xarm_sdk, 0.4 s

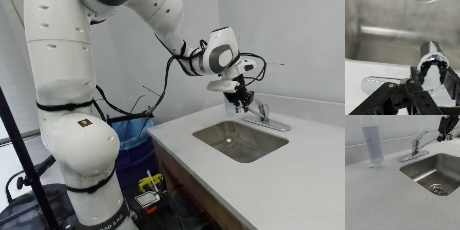R 627 97 126, 29 4 -96, -8 100 1, 34. Camera 32 -435 396, 41 86 -31, 86 -48 -17
arm.set_servo_cartesian([626.7, 96.7, 126.0, 179.2, 17.0, -175.5])
arm.set_gripper_position(331)

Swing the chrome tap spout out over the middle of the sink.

arm.set_servo_cartesian([616.6, 112.6, 129.2, 180.0, 15.2, -181.3])
arm.set_gripper_position(338)
